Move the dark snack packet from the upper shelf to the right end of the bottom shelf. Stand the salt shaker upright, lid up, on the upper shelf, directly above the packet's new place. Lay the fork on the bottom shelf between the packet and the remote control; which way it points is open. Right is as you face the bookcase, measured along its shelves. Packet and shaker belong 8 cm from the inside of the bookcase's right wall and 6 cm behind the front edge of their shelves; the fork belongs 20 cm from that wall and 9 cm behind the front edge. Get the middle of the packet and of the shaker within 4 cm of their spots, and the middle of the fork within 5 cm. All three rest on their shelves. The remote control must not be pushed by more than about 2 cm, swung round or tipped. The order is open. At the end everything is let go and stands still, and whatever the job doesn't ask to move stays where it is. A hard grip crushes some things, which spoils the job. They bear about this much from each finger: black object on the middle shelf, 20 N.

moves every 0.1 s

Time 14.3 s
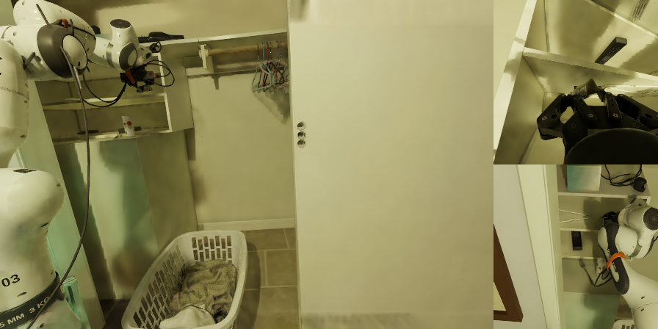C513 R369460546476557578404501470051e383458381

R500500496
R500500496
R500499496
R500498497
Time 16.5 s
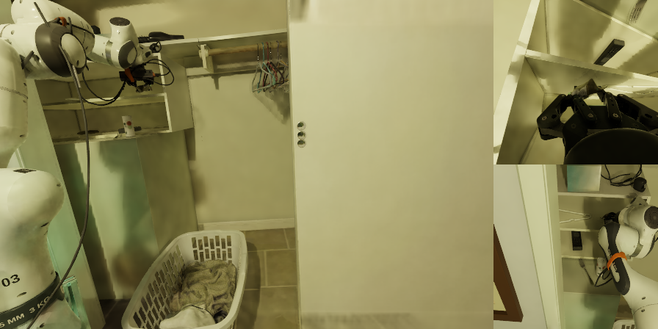C513 R370459543476559577404501470051e383457380

R509499451500502500500
R508500452
R508502447
R508506444501502501500
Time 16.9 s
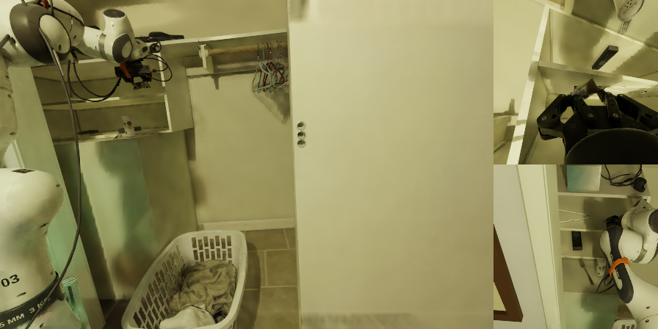C513 R372457533478560577404500472051e382453370

R509508448
R511515446502502500500
R513521445502503500500
R512522452502502500500
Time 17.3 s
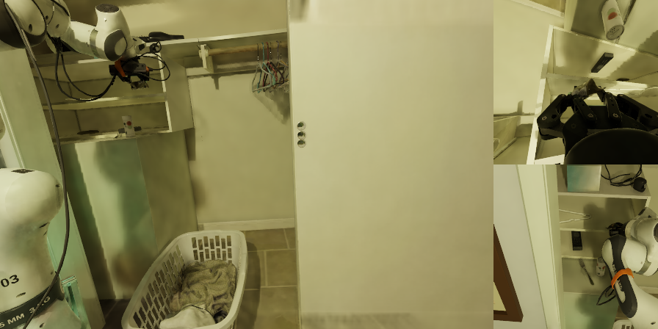C513 R375459522480560577403499475051e382449358

R514531457502502499500
R516539462502502499500
R515538468502502499500
R514543479502502499500
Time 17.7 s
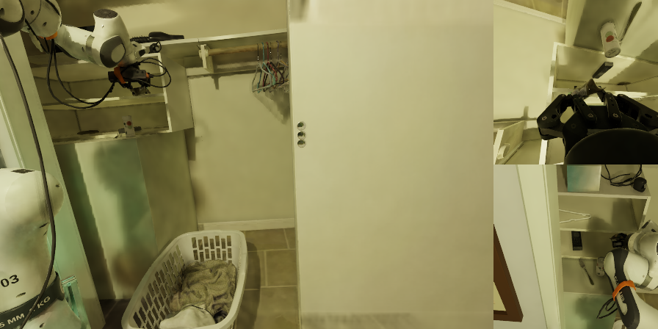C513 R378468515481561577403499478051e381448349

R512546488503502499500
R511545493503502499500
R508545503503502499500
R505543512503502499500
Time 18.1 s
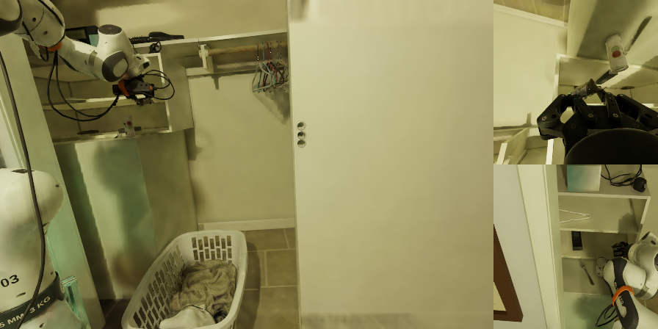C513 R381480515483561578402499480051e381448349

R502536516503501499500
R499534524
R497532530
R496525529503500499500
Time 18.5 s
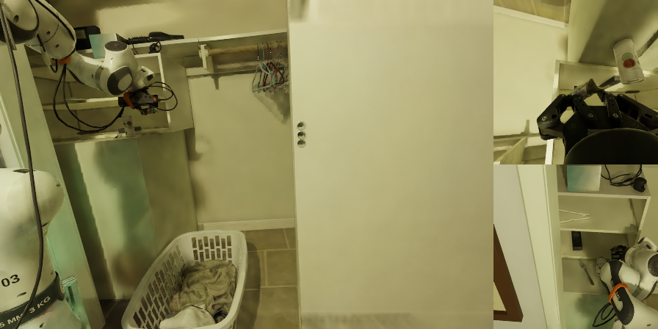C513 R381491521484561578402499481051e382449357

R494522535503500499500
R493520539503500499500
R494516536503500499500
R494517539503500499500
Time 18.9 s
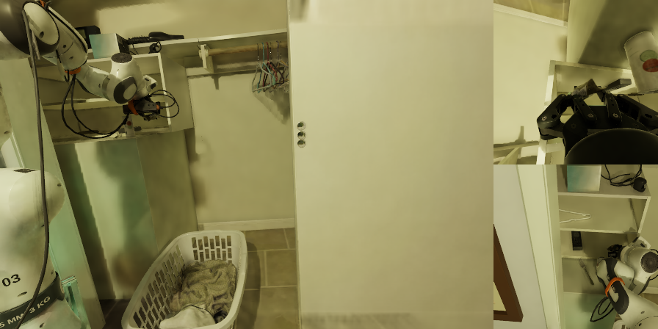C513 R379497531484561577402499481051e382452367

R494518541504500499500
R495515537504501499500
R495515535503501499500
R496513530503501499500
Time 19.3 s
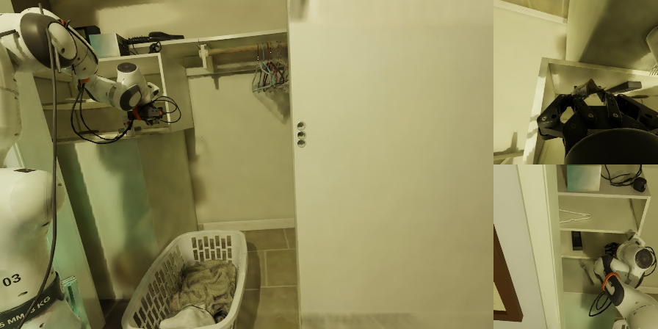C513 R377503540484561578402499480051e382456376

R497510526503501500500
R499507521503501500500
R500506517503501500500
R500505514503501500500
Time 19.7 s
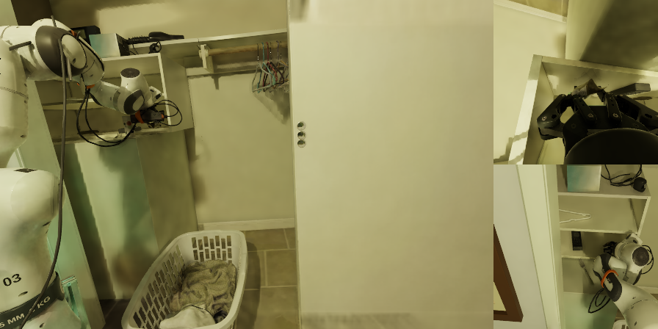C513 R376506546483561577402499480051e382459382

R499505512503501500500
R499503509503501499500
R499504508503502499500
R500504508503502500500
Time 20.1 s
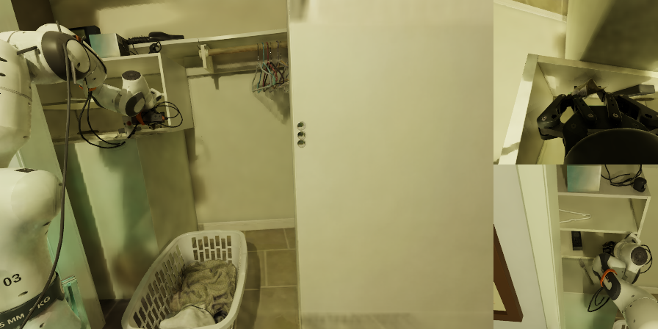C513 R375508548484561577402499480051e382460384

R500505508503502500500
R502504507503501500500
R502502505503501500500
R502500503503501500500
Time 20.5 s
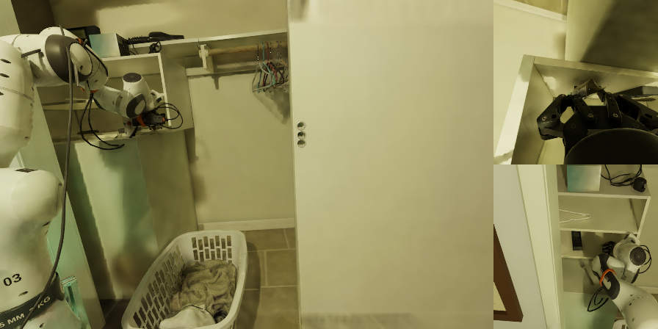C513 R375510550484561578402499480051e382461386

R502499502503501500500
R501499501503501500500
R501499501503501500500
hold
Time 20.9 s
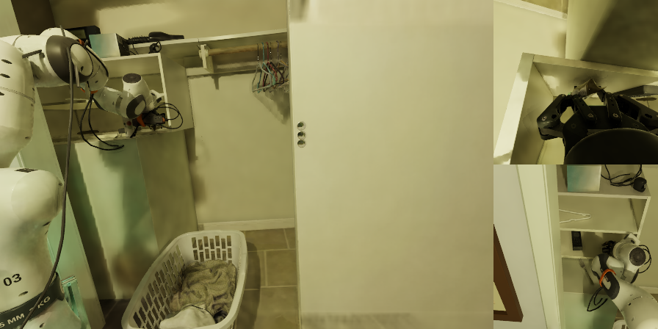C513 R375509550484559579402500481051e382461386

hold
R502501498
R502501497
R501501497
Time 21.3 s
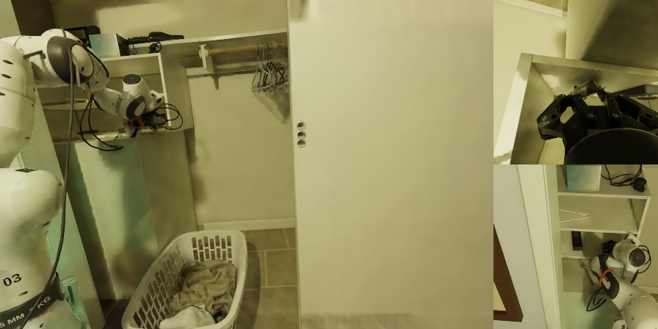C513 R375509551485559580402499481051e382462387

R501501497
R500500497
R500500497
R500500497
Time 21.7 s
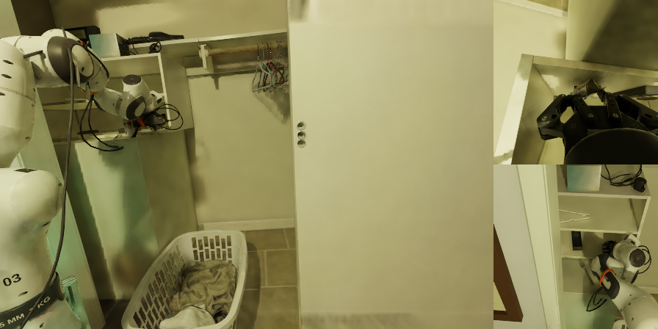C513 R375510551484558580402500481051e382462387

R500500497
R500500497499500499524
R500500497499500499524
R500500498499500500521
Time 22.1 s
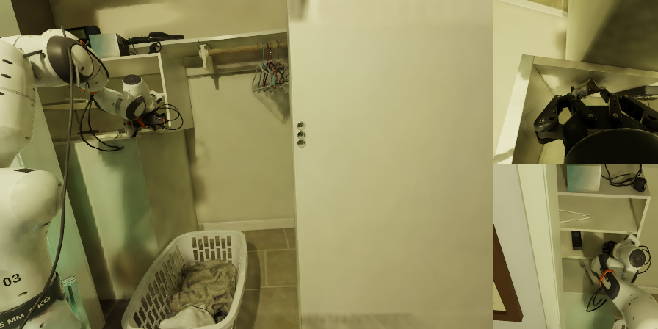C513 R375510550484559580402500481069e382462386

R500500498499500500511
hold
hold
hold
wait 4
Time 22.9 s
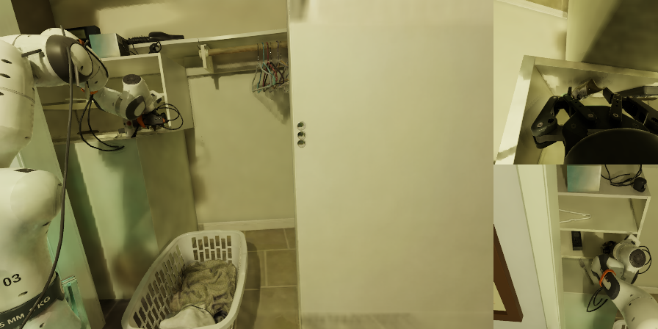C513 R375510550484559579402500481075e382461386

hold
R501492492
R502485484
R504477474
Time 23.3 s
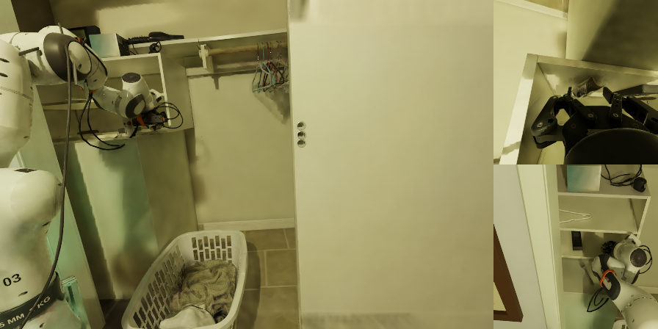C513 R376507548484559579402500481075e382460384

R505473466
R506472460500499500500
R507473457
R507475454500496501500
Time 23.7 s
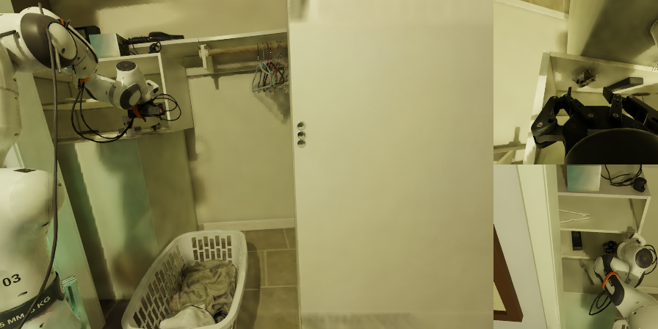C513 R378498539484559579402500480075e382455374

R506477452500493501500
R504480455500492500500
R501483454501491500500
R498485453501489500500
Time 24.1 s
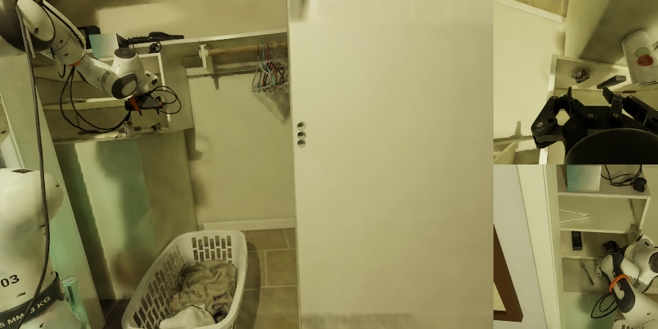C513 R380491526478559578404499474075e382450361

R496486451502488500500
R492492450502488499500
R488498450503487500500
R485503451503487500500
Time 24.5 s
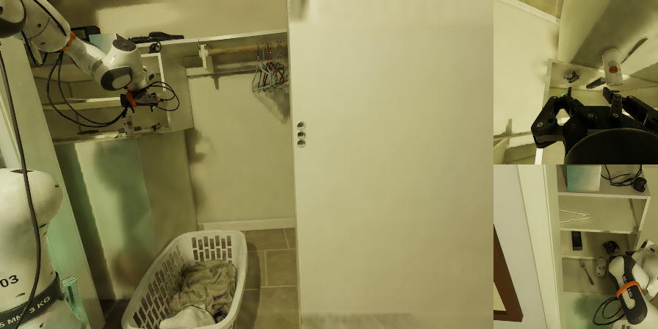C513 R377489512468558575407499462075e381448349

R488504464503491500500
R487506470503492500500
R485507476503493500500
R485508479503493500500
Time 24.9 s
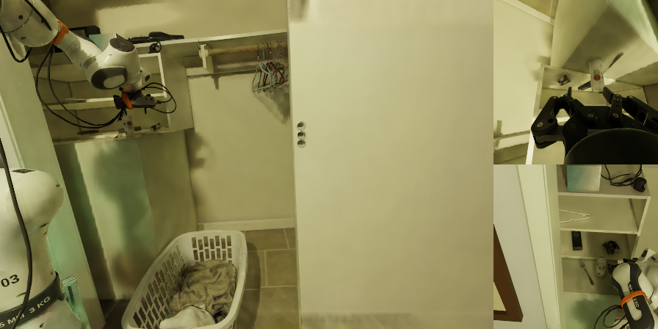C513 R374491503462557573411499455075e381447341

R487507483503494500500
R490505486503494500500
R492503490503496500500
R494501492503496500500
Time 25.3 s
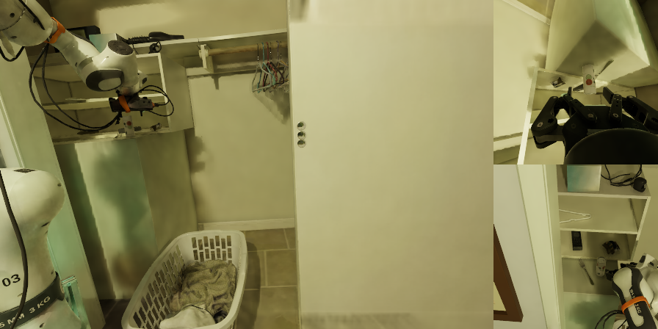C513 R371493498459557571413499451075e381447337

R494501494503497500500
R493501494503497500500
R493501495503497500500
R493501495503497501500
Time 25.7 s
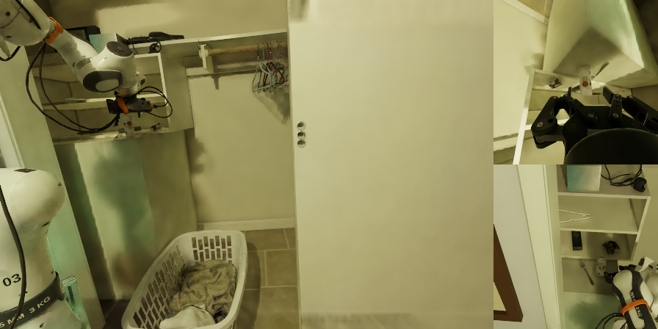C513 R369494496457557570414499449075e381447335

R496499497503498501500
R498498500503498500500
R499497501503499500500
R498497503503499500500
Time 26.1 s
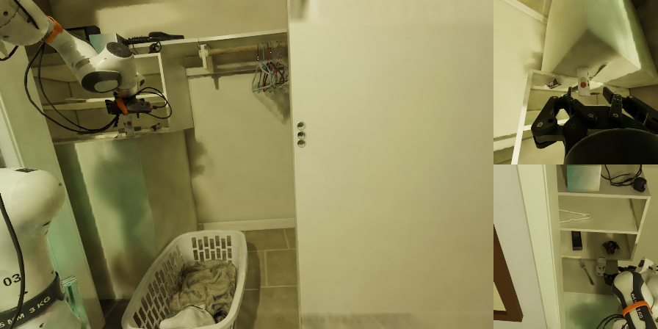C513 R369495494456556570415499448075e381447334

R498497503503499500500
R499497503
R500498503
R501498503
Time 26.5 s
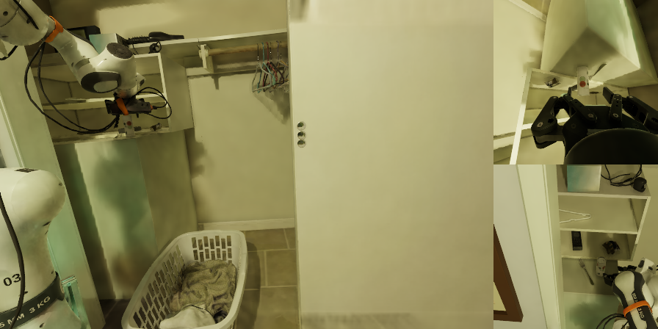C513 R368494495455555571415499447075e381447334

R500499503
R500499503
R501499503
R501499503
R501499503
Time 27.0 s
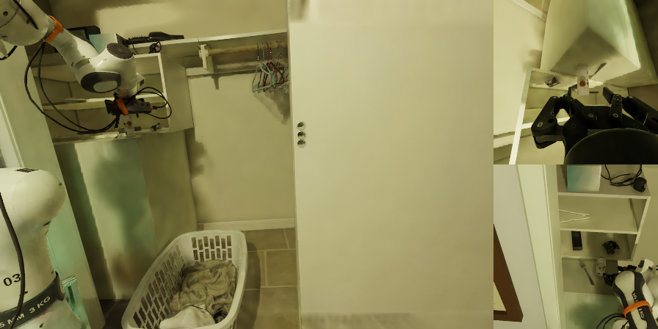C513 R368494495455555571415500447075e381447334

R501500502
R501500502
hold
hold
R495506511
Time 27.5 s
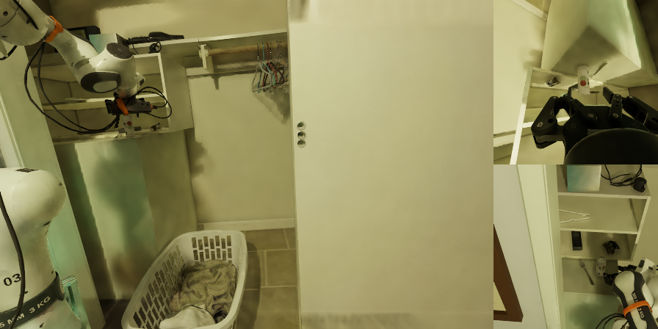C513 R368494495456554571415500447075e381447334

R490512520
R484519531
R480522539
R483519536
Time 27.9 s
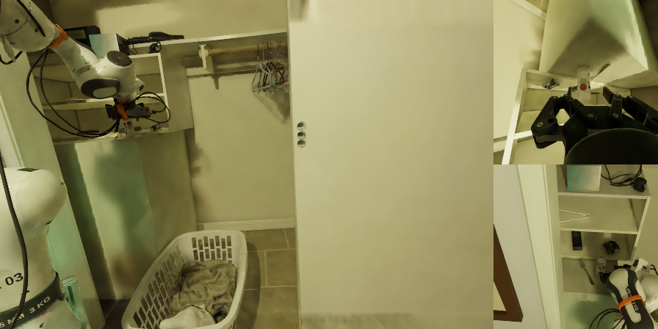C513 R364499501456555571415500447075e381447340

R485517535
R487514533
R488512530
R488511528
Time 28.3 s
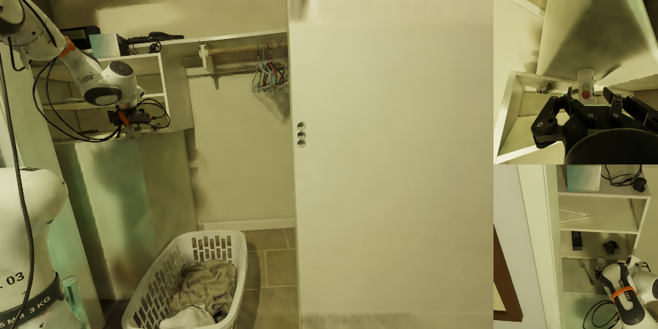C513 R360504508456555571415500447075e381448349

R491507521
R495502515
R498499510
R499496507
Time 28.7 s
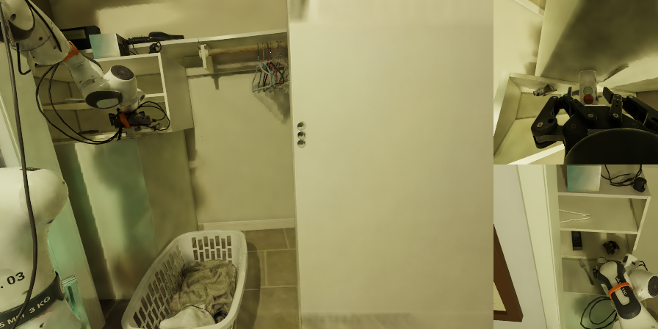C513 R358506511456555571415500447075e380448353

R499496505501500500460
R499497505501500500460
R499499504500500500460
R500500503500500500460
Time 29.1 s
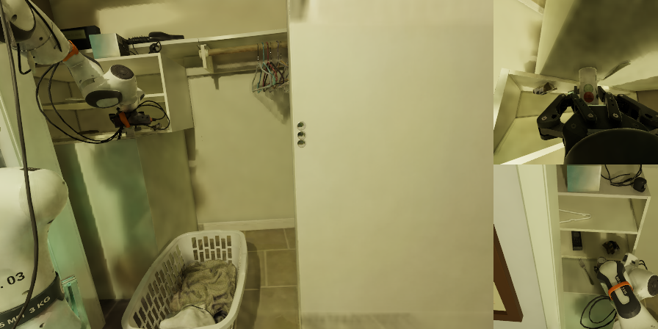C513 R358505512456554571415500447047e380448354

R501501502500500500460
R501501501500500500460
R502501500500500500460
R502501500500500500460
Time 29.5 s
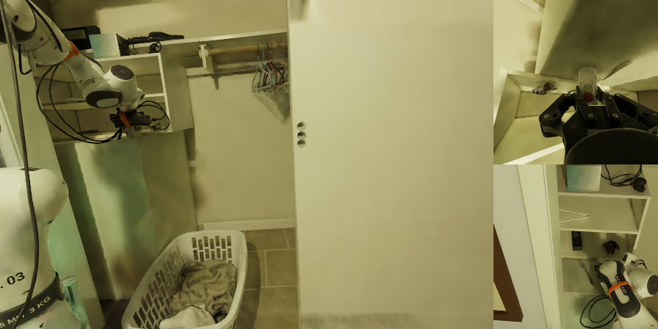C513 R358505513456554571415500447042e380448354

hold
hold
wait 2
R501492499
R500483499
